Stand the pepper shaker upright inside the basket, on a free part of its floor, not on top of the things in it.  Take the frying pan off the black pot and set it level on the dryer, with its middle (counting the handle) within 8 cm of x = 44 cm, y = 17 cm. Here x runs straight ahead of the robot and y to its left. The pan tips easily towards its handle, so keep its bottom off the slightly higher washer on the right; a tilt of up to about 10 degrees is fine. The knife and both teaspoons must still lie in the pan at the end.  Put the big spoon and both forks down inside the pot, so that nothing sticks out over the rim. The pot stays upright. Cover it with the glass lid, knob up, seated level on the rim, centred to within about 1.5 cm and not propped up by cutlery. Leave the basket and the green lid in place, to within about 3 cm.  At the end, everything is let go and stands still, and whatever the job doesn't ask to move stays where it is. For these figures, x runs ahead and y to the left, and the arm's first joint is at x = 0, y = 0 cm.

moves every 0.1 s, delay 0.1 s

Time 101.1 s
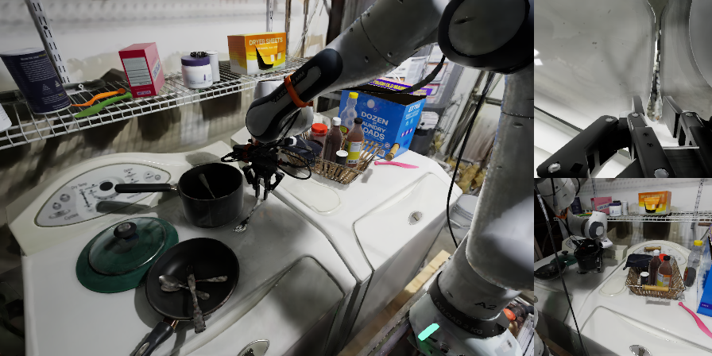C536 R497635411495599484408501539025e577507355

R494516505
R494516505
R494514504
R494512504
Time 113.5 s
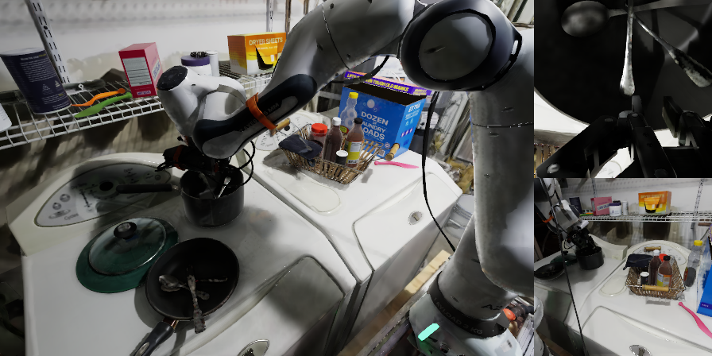C536 R462613418511590542404498529026e562514353

R481473465497490498500
R479481465496489498500
R477488465496488498500
R476492466495487498500
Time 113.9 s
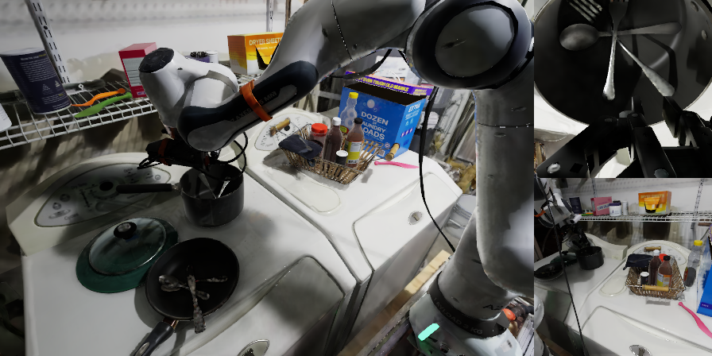C536 R454606408506591540402498518026e562513350

R474495467495487498500
R471498468495487498500
R469500468494487498500
R468501468494486498500
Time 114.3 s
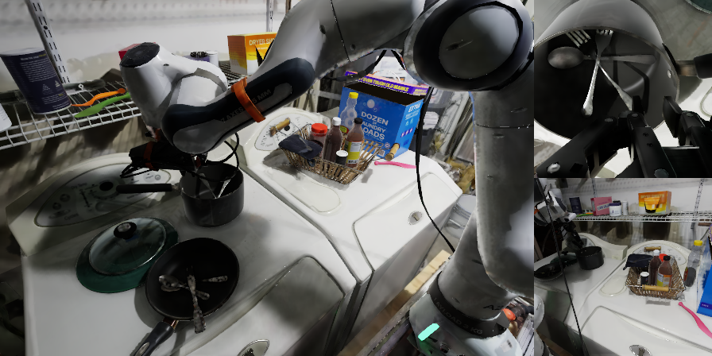C536 R446604398500593537400498504026e560514349

R467502469494486498500
R467503469494486497500
R467505468494487497500
R468506468494487497500
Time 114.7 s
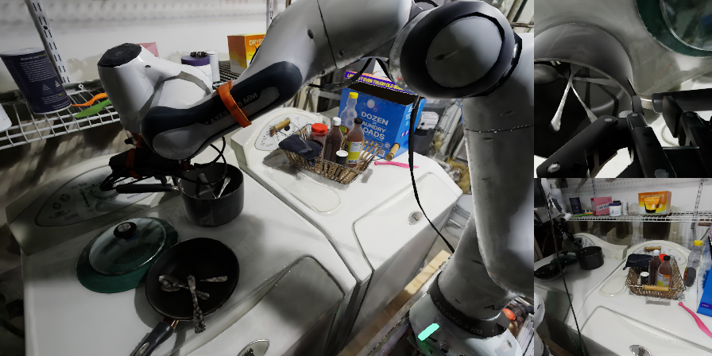C536 R436605387495595531401498489026e556517349

R469507467494487497500
R470507467494486497500
R470506467494486496500
R471505469495487496500
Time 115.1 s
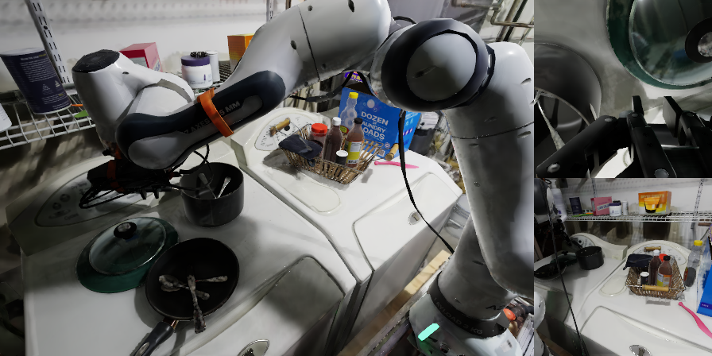C536 R427608377492596525403498474026e550523349

R478503478496491497500
R481504481496493497500
R484503484496494497500
R485503486497494497500
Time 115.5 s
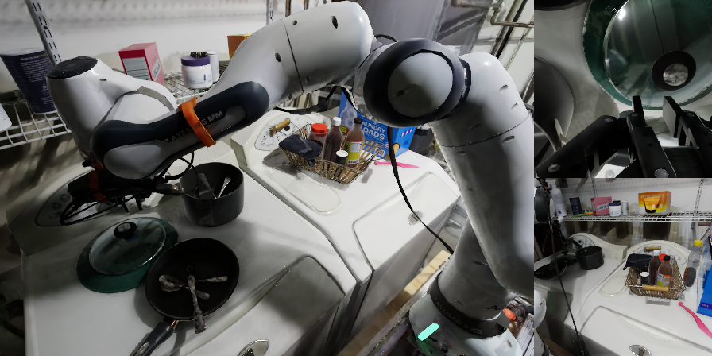C536 R420610368491597521407499464026e545528348

R487502487497494497500
R491501491498496497500
R493501493498497498500
R495501495498498498500
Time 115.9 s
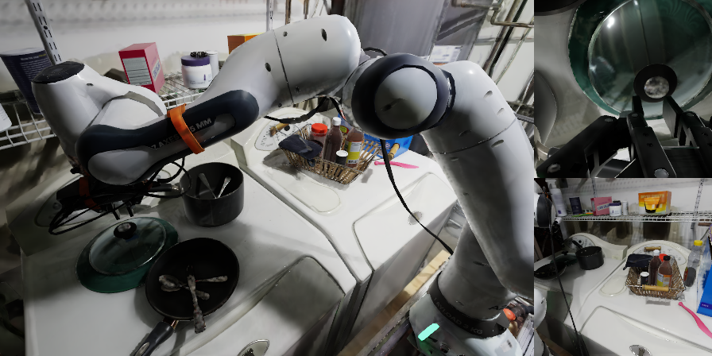C536 R416612364491598519409499458026e542532348

R496502496498498498500
R496502496498498498500
R496503496498498498500
R497502496498499497500
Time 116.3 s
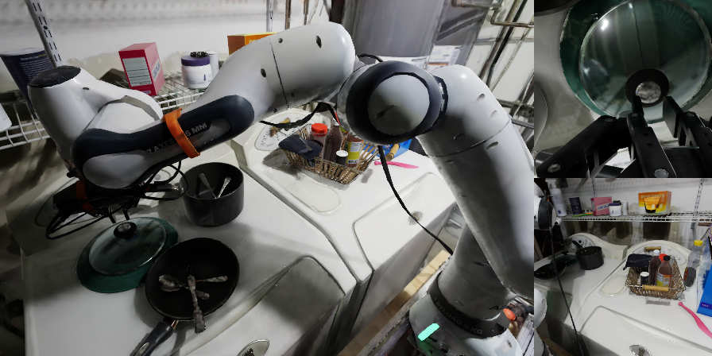C536 R414613363490598517410499456026e540534347

R499500497
R500498498
R501497500
R502496500
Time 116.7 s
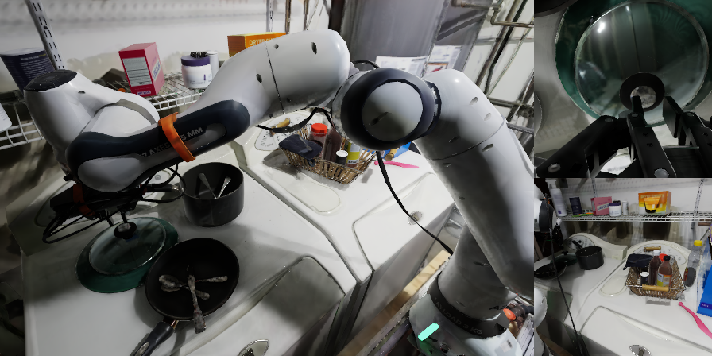C536 R413614362491598517411499455026e539536347

R502496501
R502497500
hold
hold
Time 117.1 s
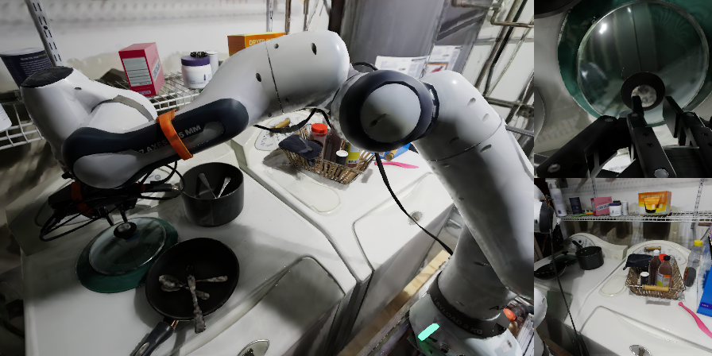C536 R413613362492598516410500455026e538537347

hold
hold
hold
hold
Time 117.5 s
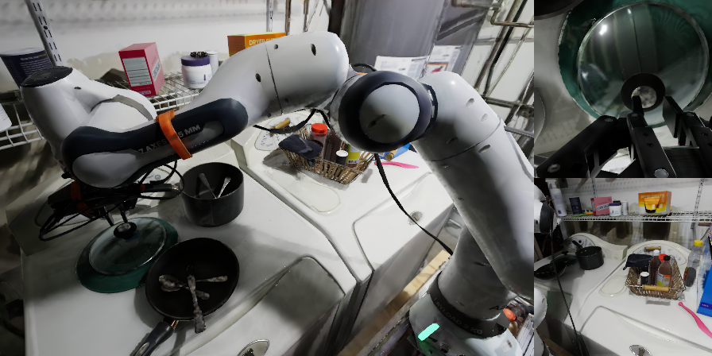C536 R413614362493599515410500456026e538538347

hold
hold
hold
R500505502501500501540
R499511503501500501540
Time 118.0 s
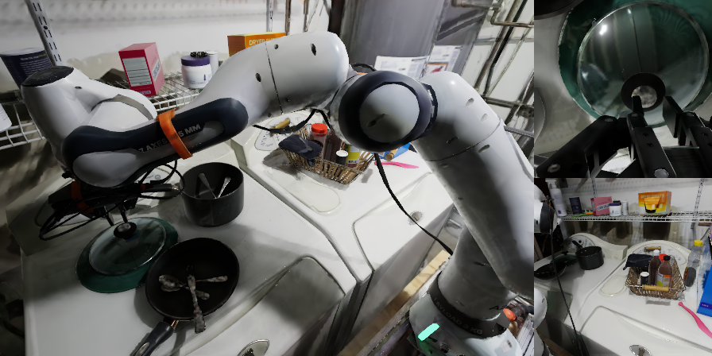C536 R413614362493599515410500456027e538538347

R499518504501500501540
R498524505501499501536
R497526506501499501527
R496525507502499501518
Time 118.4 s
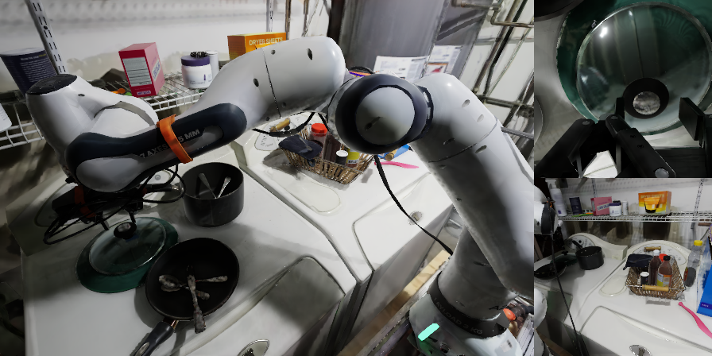C536 R413618362494599514410501456059e537539348

R496522507502500502510
R496516507503500502500
R496513507503500502500
R496511507504500502500
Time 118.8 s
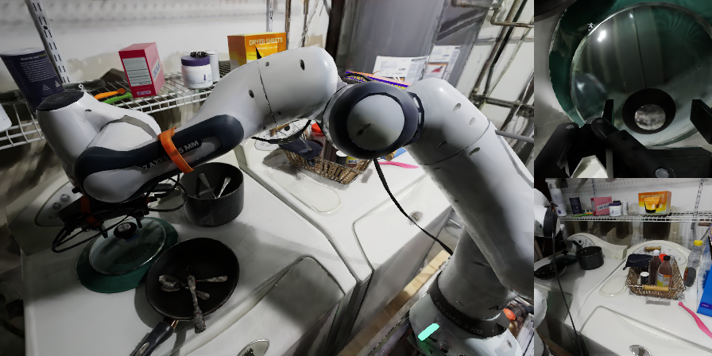C536 R413624363494599513410500456073e536542349

R496510507504500502500
R496511507504500502500
R496511507503500502500
R496509507503500503500
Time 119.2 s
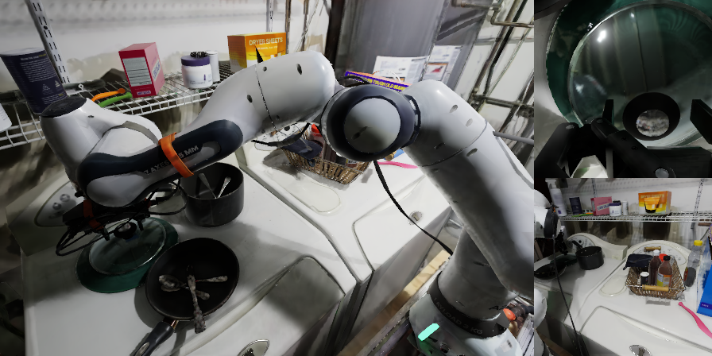C536 R413627363494599513410501455073e536543349

R496506506504500503500
R497504506504500502500
R498503505504500502500
R498502505504500502500
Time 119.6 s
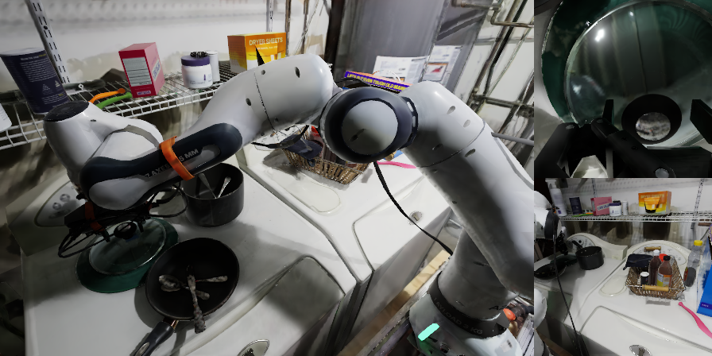C536 R412628363494599513410500455073e535544349

R498502505504500502500
R499502504503500501500
hold
hold
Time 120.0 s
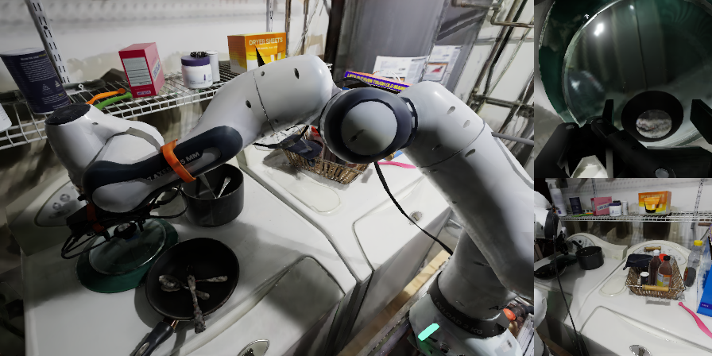C536 R412629365492599515411500455073e535544349

R501498499
R501498499
R502498500
R502497501
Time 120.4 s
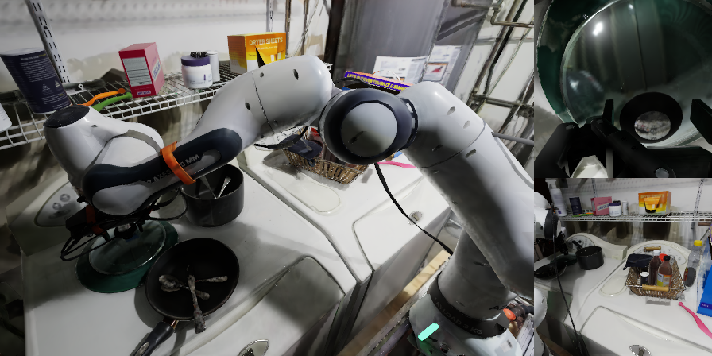C536 R411630364492598516411500455073e535544349

R502497501
R502498500
R502499500
hold
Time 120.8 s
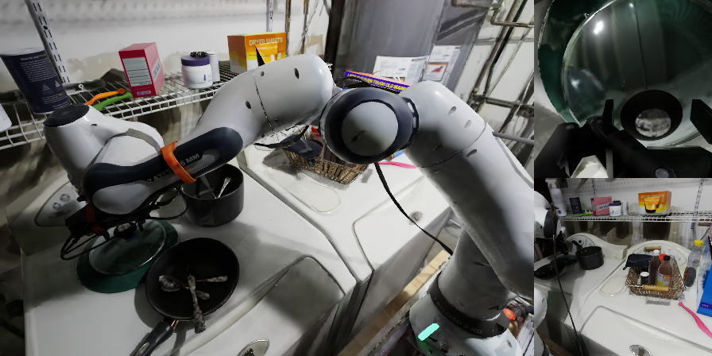C536 R412629365492598516411500455073e535543349

hold
hold
hold
hold
R500500500500500500460
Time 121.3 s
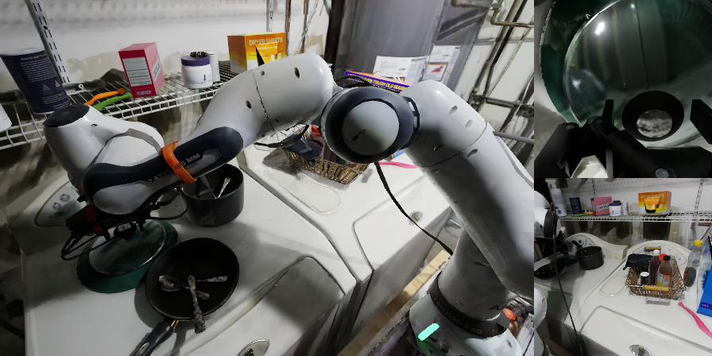C536 R412629365492598516411501455073e536543349

R500500500500500500460
R500500500499500500460
R500500500500500500460
R500500499499500500460
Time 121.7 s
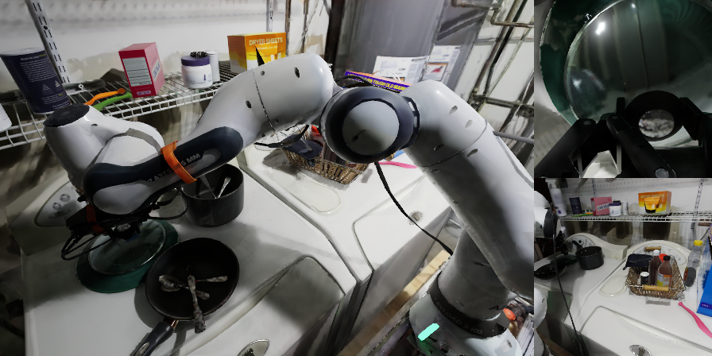C536 R412629365492598516411501455053e536543349

R500500499499500500460
R500500499499500500460
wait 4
R500490499
R500480499
R501466497
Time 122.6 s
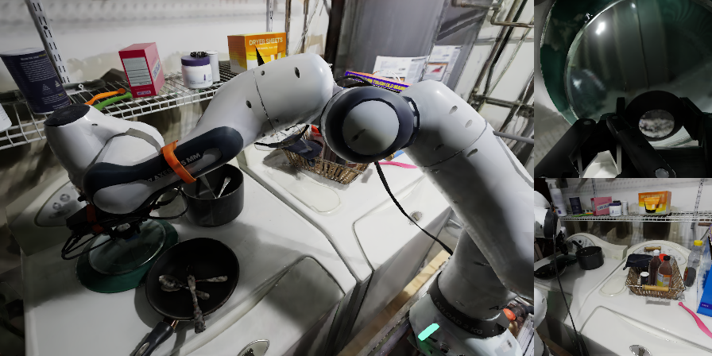C536 R412629365492598516411500455053e536543349

R503454495
R510449487
R516450480
R526457478
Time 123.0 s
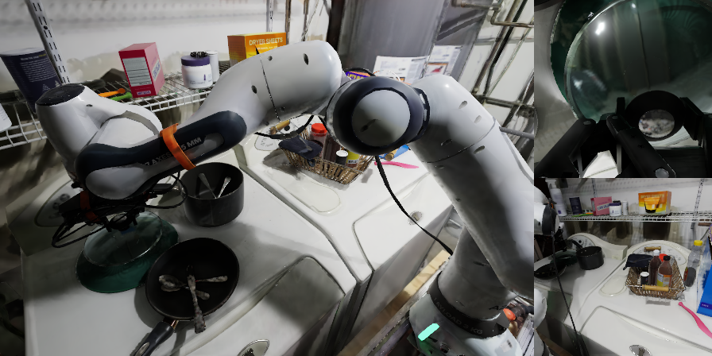C536 R413619364491598516410499456053e538538349

R535463479
R542467491
R545468501
R545469512
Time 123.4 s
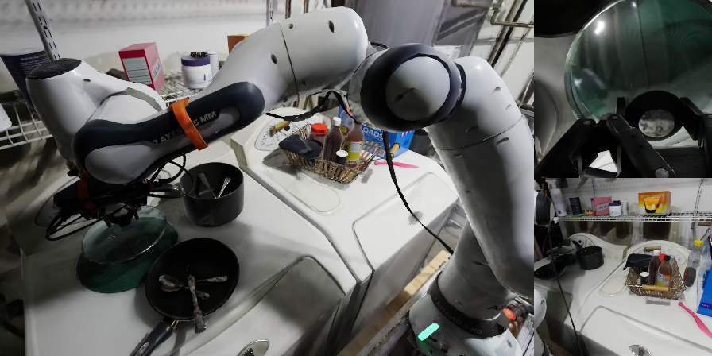C536 R420609358493599515411500455053e545528347

R544470517
R541472522
R539473524
R536476526501497502490
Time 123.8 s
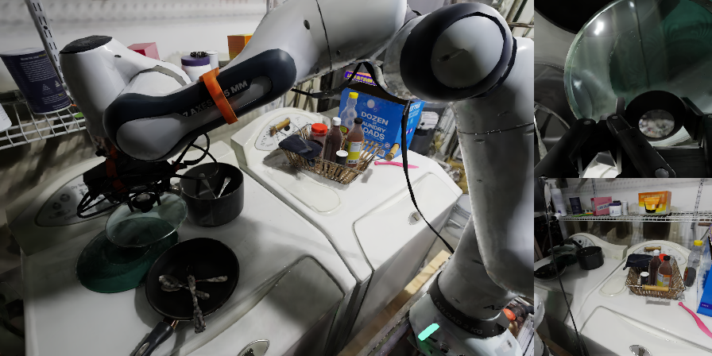C536 R433602365494599515410501457053e555518348

R533477528501497502490
R530480530501497502490
R528481531501497502490
R524483533500497503490
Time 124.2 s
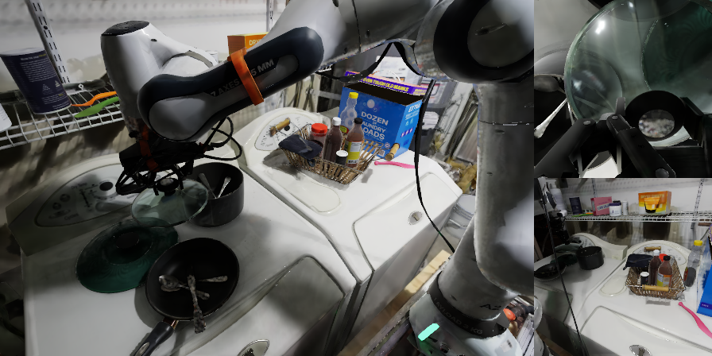C536 R444599375495599516409502458053e564511348

R522484535500496503490
R520485537500496503490
R519486538501496502490
R517487539501497502490
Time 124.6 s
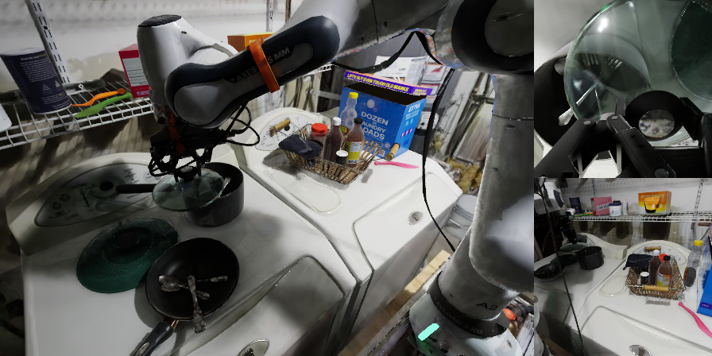C536 R452597386495599515409502458053e570508349

R514488537501497503490
R508488526501497503490
R505490522501496503490
R503490518501496503490
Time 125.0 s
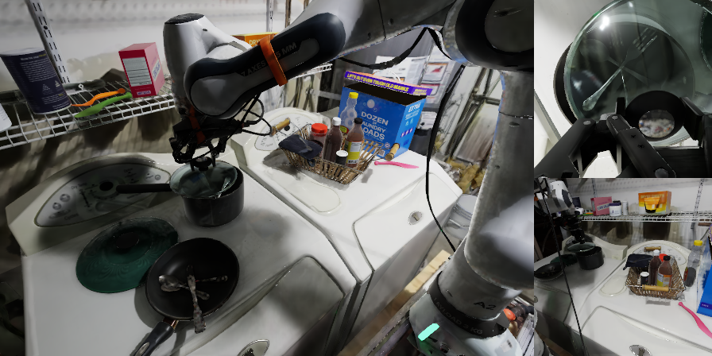C536 R459597398495599516409502458053e573507350

R502491517500496503490
R502490516500497503490
R499489513501497503490
R497491510501497503490
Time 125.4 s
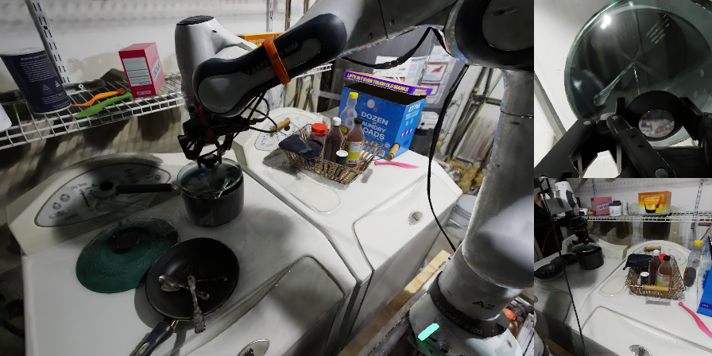C536 R462598403495599515409502458053e574506350

R495492507501496503490
R495493506501496503490
R495494506501496503490
R495495507501497503490
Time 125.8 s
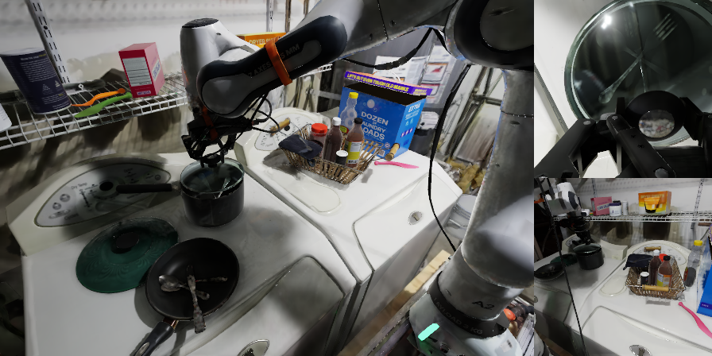C536 R463600405495599515409501458053e575506351

R495494507501497502490
R494492506501497502490
R492490504501496503490
R490489503501496503490
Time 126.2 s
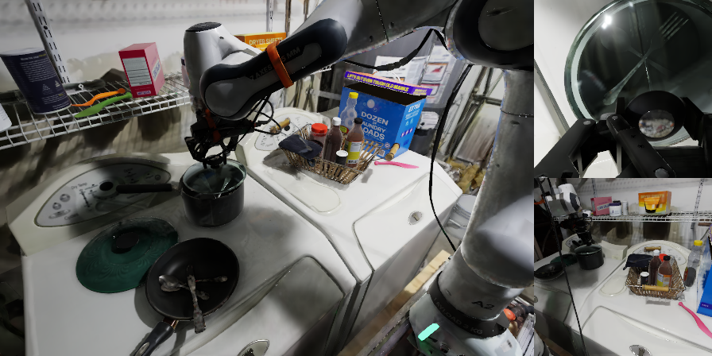C536 R464601406495599515409502458053e575506351

R490489502501496503490
R490489502501497503490
R491489502501497503490
R492489502501497502490
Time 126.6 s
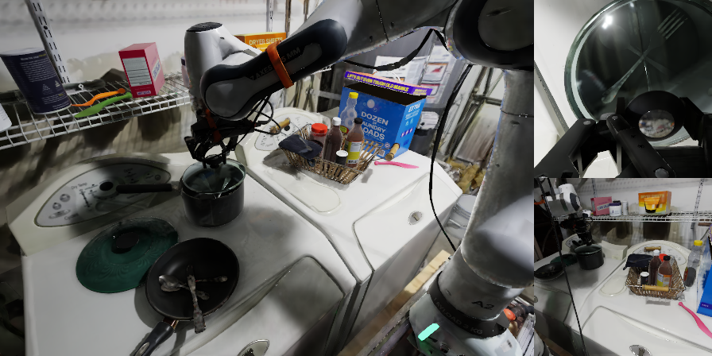C536 R464601406494599516410501457053e575506351

R494491501
R496494501
R497497501
R498500500
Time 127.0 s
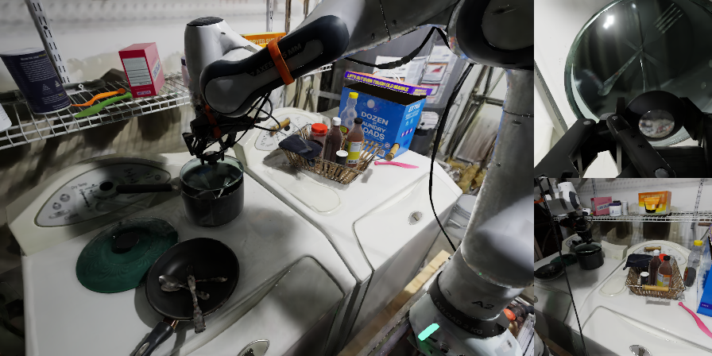C536 R462599407492598516411500455053e575506351

hold
R499501500
hold
hold
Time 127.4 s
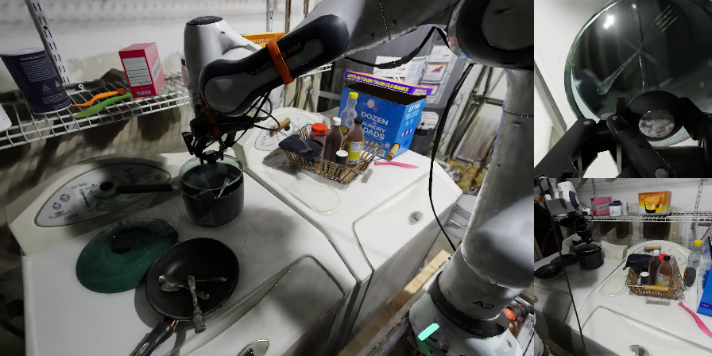C536 R462598407491598516411500455053e575506351

hold
R498505499
R497509498
R496512497
R496514498
R497511500
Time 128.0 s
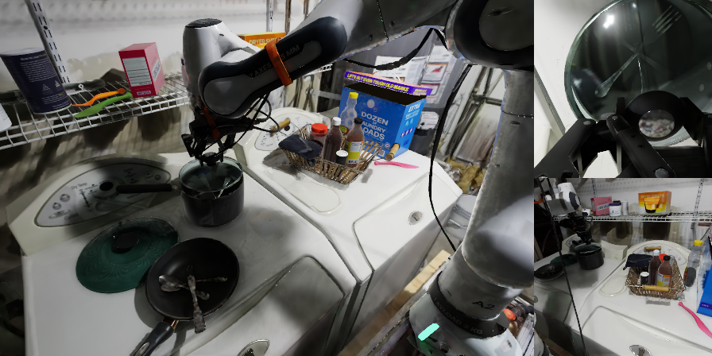C536 R462600406492598516411500454053e575506351

R497510501
R497510502
R496508502
R496509502
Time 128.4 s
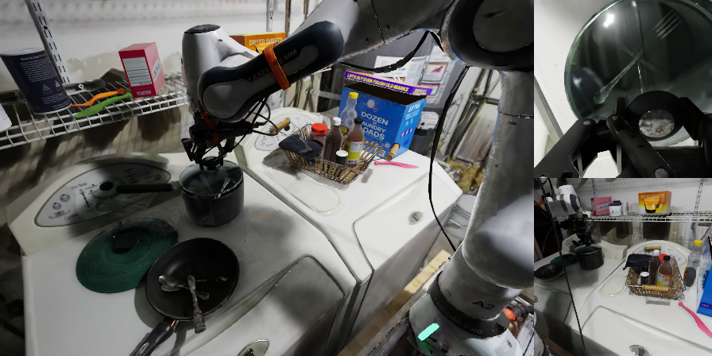C536 R462602405493599514411500454053e574507352

R497510503
R497508503
R498507503
R498505503
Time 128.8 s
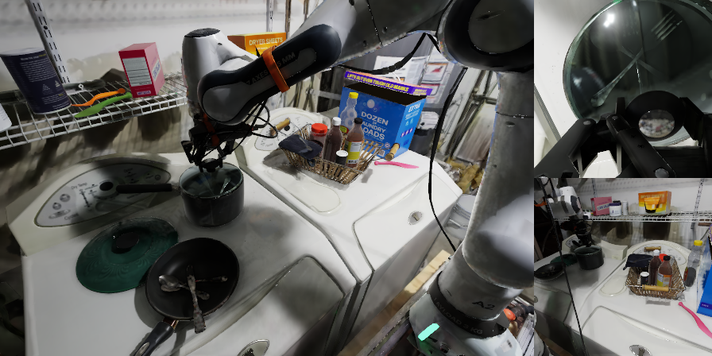C536 R461604405493599514411500454053e573508352

R499504503502502501490
R499503503502502501490
R499503503502502501490
R499503502
R500503501
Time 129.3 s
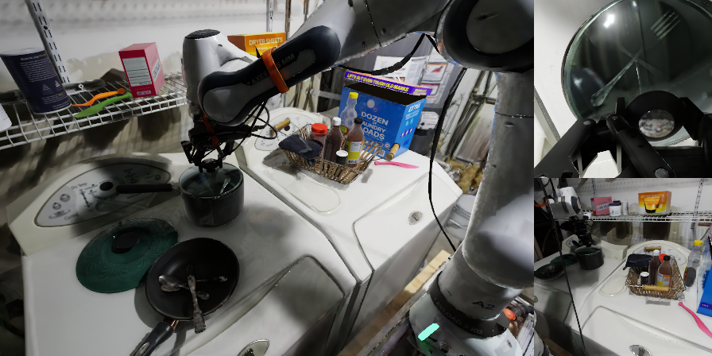C536 R461604406492599514411499455053e573508353

R501502500
R501502499
R502502499
R502501499
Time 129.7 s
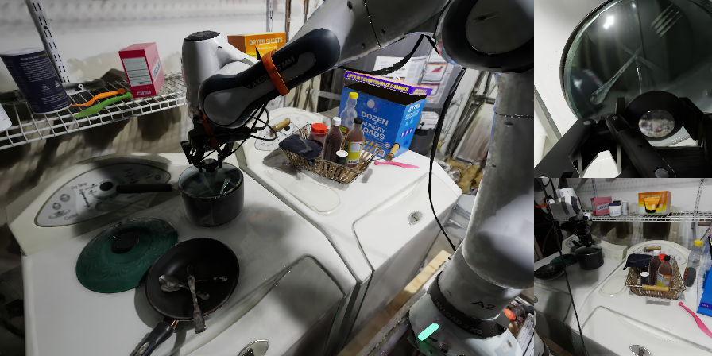C536 R461605406492598516410500456053e573508353

R501501499
R501501499
R501501499
R501501499
R501501499
R501501499
R501501499
R501501499
R501501499
R501501499
R501501499
R501501499
hold
R501501499500500500518
R501501499500500500518
R501501499500500500518
